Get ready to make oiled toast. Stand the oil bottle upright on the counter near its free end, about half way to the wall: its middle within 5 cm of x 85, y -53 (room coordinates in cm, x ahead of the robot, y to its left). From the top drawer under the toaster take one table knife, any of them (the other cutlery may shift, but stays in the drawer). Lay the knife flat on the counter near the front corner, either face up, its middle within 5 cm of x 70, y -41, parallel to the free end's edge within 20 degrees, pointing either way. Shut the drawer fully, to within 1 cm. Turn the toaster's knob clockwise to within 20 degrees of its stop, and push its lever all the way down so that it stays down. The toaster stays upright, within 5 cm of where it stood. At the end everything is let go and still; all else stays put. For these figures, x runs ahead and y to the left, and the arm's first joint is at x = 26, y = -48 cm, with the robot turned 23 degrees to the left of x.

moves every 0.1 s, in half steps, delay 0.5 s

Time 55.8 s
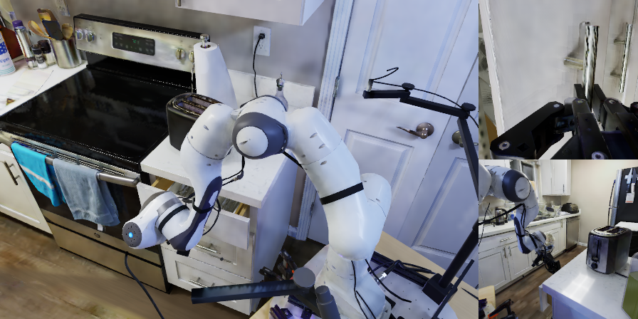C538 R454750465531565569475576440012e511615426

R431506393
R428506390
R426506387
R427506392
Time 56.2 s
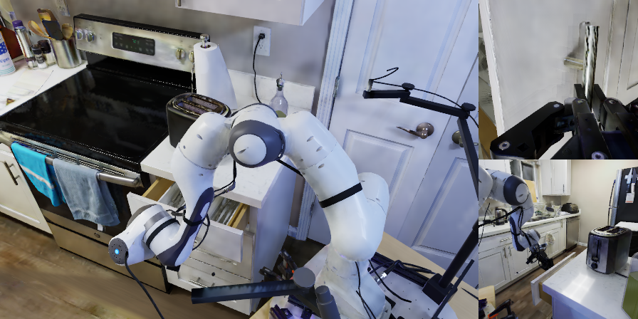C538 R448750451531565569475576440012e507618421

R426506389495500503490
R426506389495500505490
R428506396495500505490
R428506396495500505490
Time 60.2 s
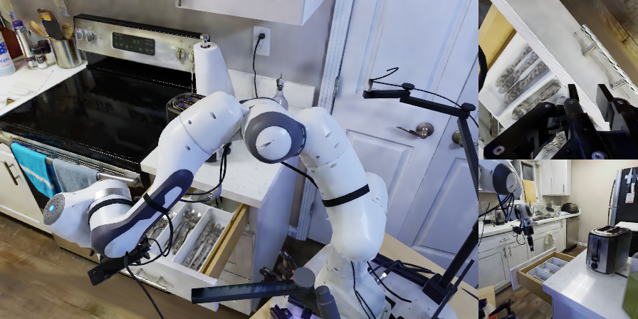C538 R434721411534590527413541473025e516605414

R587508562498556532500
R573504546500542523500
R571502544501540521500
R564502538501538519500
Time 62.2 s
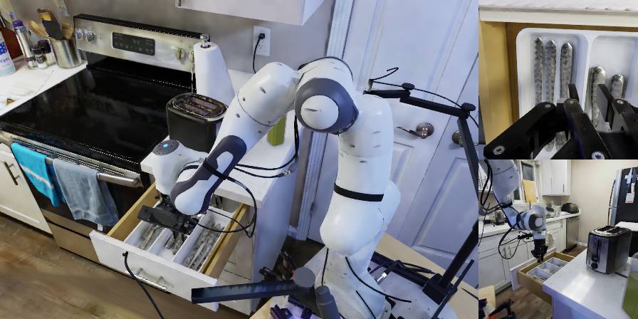C538 R455727434503600498407503536025e543587417

R523498506504506501500
R514500502
R506500500
hold
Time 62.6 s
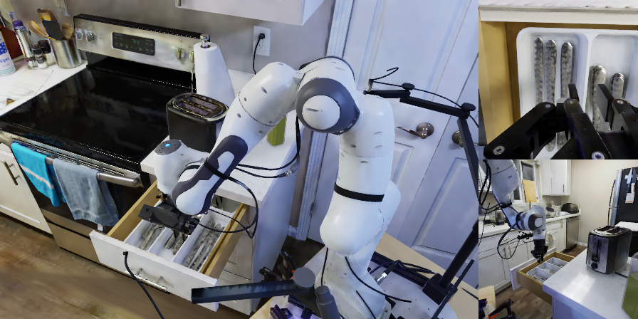C538 R455727434502600498408502538025e544586416

R496502499
R494504498
R494504498
R494504498
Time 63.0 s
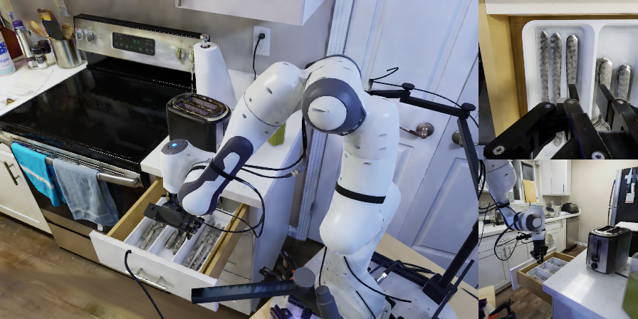C538 R459726435501600500409501541025e546585415

R494504498
R494504498
R494504498
R494504498
R494504498
R494502498
R494500498
R496500501
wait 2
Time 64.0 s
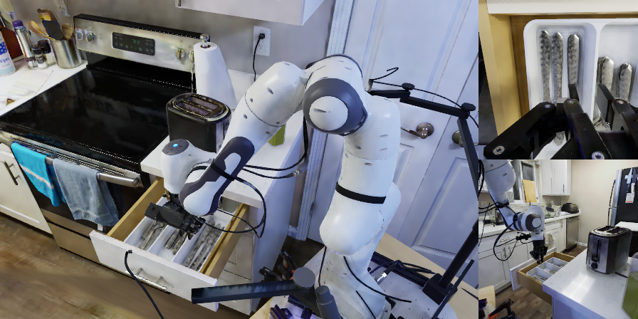C538 R459726435501600500409501541025e546585414

hold
hold
hold
R508508502
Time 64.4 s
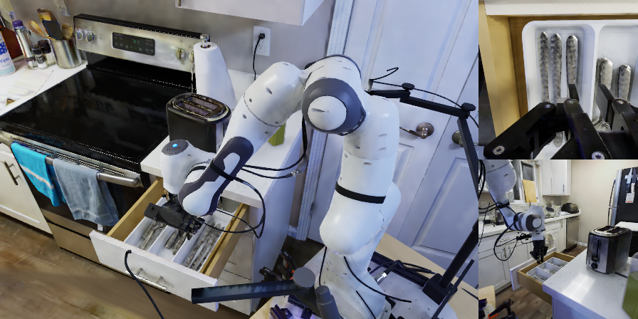C538 R458726435501600500409501541025e545585415

R515518506499498498500
R531542514499500496500
R548562523498500493500
R549564525
R552574524
R548572521499500498500
R543562518
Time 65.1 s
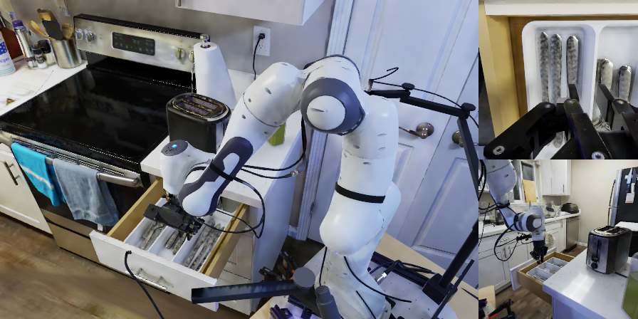C538 R460729435503600499408503540025e544586417

R532558513
R521550508498502499500
R513544506
R510532503
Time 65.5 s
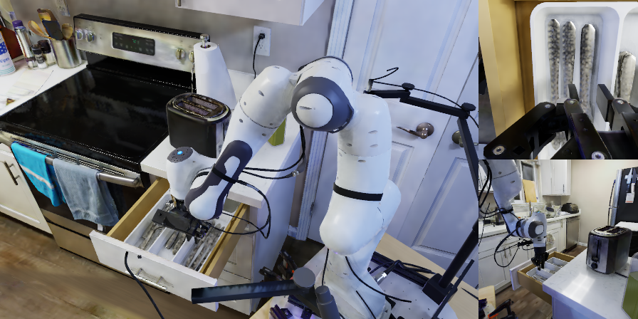C538 R465738438505600499408505539025e541588421

R505526503
R501522502
R499520504
R497520503
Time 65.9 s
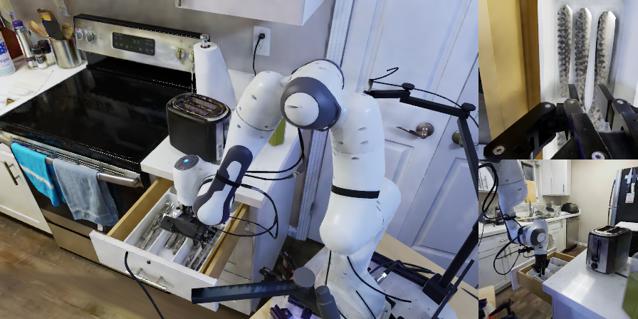C538 R469746440507600497408507539025e538591425

R497522503
R497522503
R499518504
R499512504
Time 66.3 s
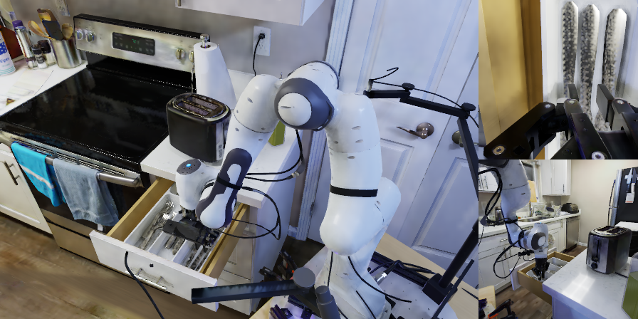C538 R470749440507600497408507539025e536593427

R499506504
R499502504
R499500504
hold
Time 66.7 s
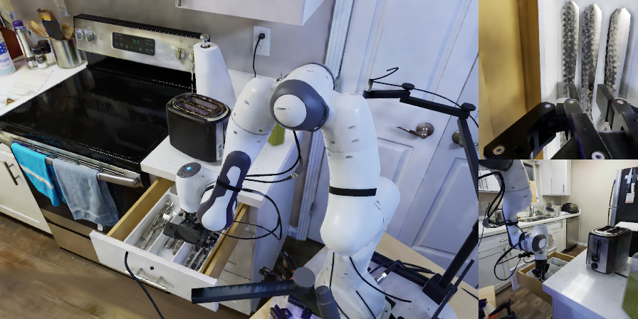C538 R470752439507600497408507539025e534595428

hold
hold
hold
hold
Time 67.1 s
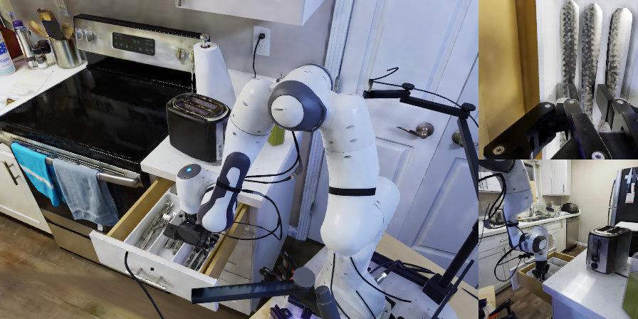C538 R469753440506600497408507539025e533595429

R500504500
R500508500
R500512500
R500514500
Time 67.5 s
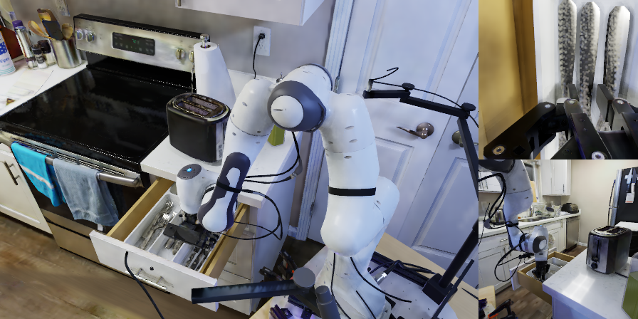C538 R469753440506600498409507540025e533595429

R498516499
R498516499
R496516499
R500500500
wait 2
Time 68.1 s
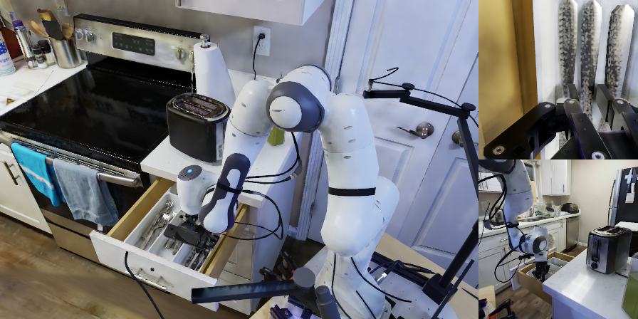C538 R470755440506600498409506540025e532596429

hold
R500502500500500500475
R500502500500500500475
R500494500500500500479
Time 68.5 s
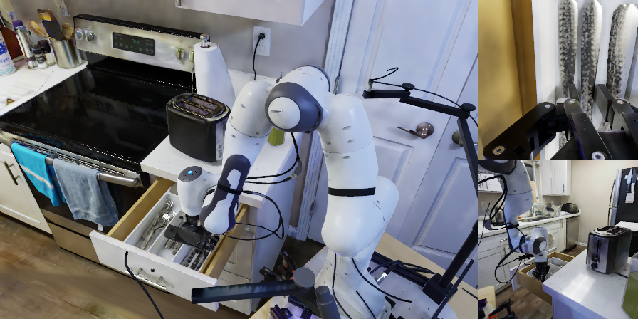C538 R469755440506600498409506540025e532596429

R500486500500500500483
R500462500500498500483
R502438501500498500483
R502392501
R506354500
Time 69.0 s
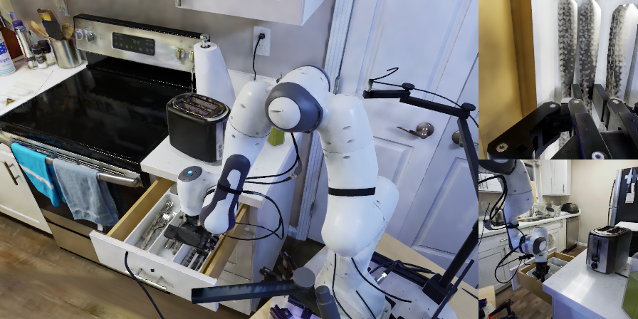C538 R469755440506600498409506540018e532596429

R513328499
R519316497502494499490
R526316495502494499490
R531320492502494499490
R531326492502494499490
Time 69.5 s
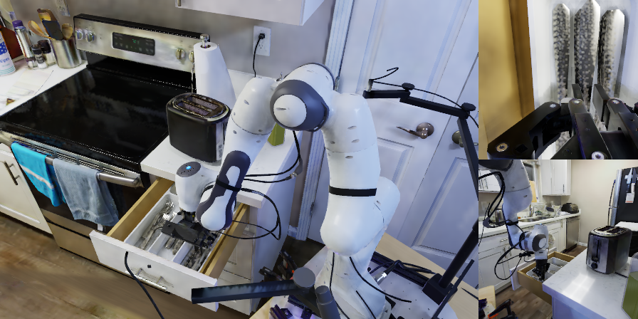C538 R466743440505600497409506541018e539591423

R527328491
R519376491
R515422491
R513464491
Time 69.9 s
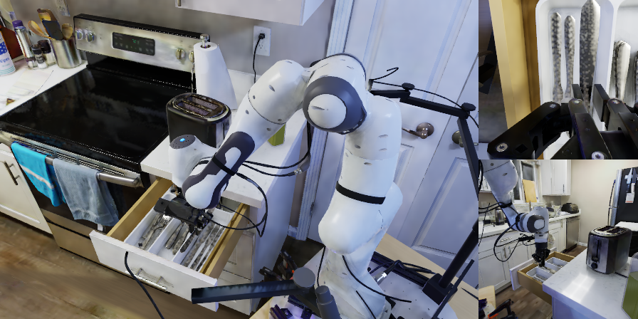C538 R466721440505600497409506541018e551583412

R511488490494496498490
R509496490494496498490
R507496489494496498490
R506494493
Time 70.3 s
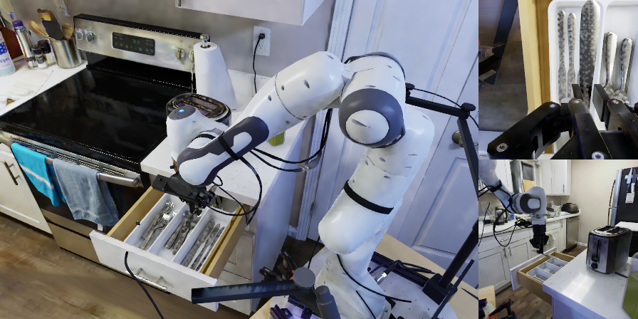C538 R467701440505600500409504541018e561580400

R505494497
R502494501
R501492502
R501494502
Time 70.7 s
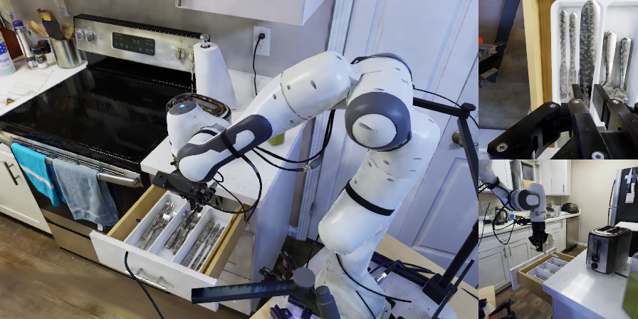C538 R468701439505600499408505540018e563579398

R501496502
hold
hold
hold
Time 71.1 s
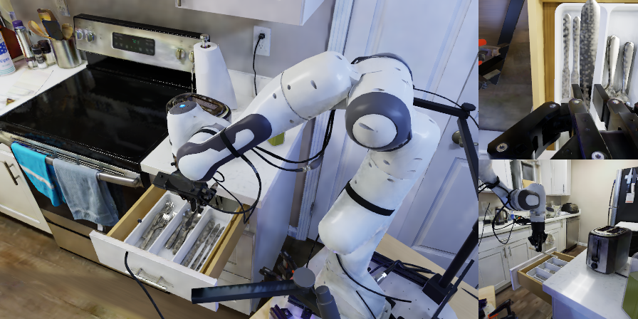C538 R469700438506600497408506538018e563579398

hold
R508502510
R517502521
R536502543
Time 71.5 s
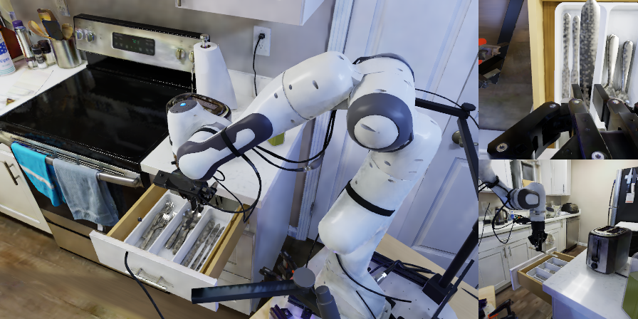C538 R469700439505600498408506539018e564579397

R554502560
R560504561
R566504563
R569504562
R572504565
R554504545
R556504548
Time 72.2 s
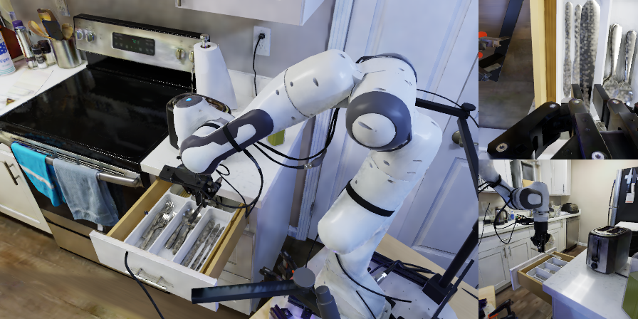C538 R474700447506600497408506539018e565579398

R557504552
R566504563
R553504551
R556506554504498499490
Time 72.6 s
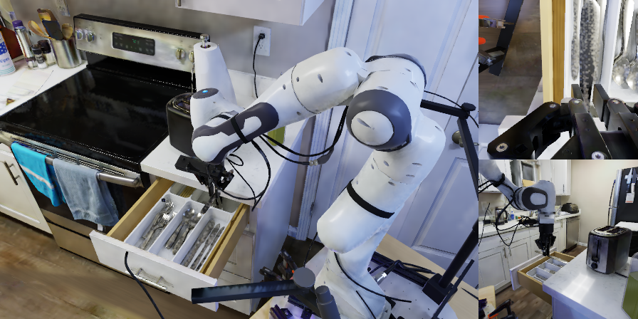C538 R483700457505600496408506539018e567579397

R559506557507498498490
R567506567507498498490
R555506552507498498490
R554506556507498498490
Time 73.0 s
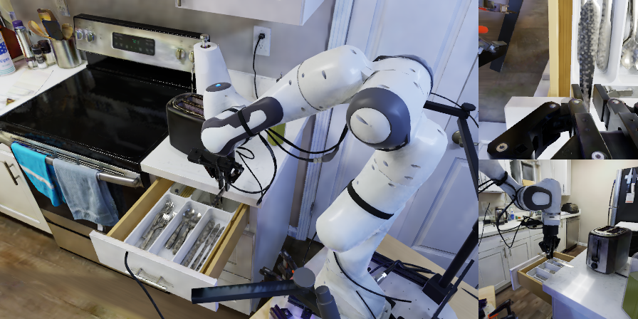C538 R490699464504600495408506540018e568579398

R557508559505496497490
R565508569505496497490
R550510555
R551512559
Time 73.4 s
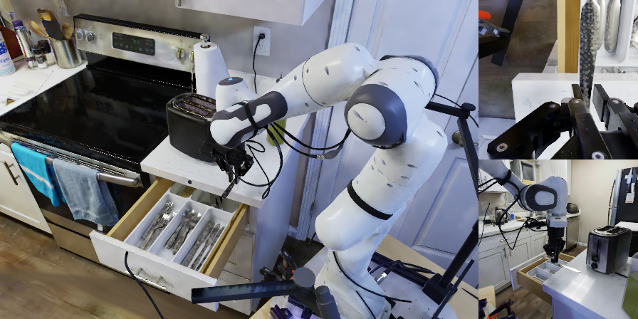C538 R498699473504600495409506540018e569579399

R550514563
R552516570
R548532571
R540548567
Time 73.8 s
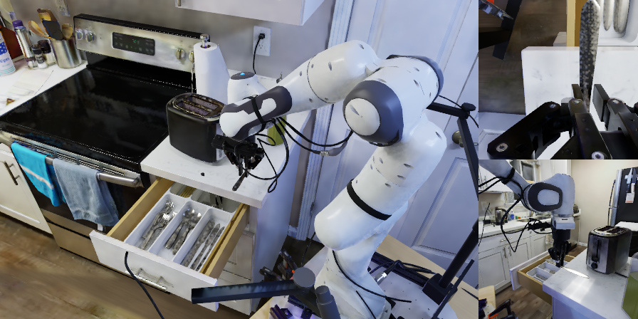C538 R507699481504600496408506540018e570579400

R522566549
R507578535
R498572522
R496562515
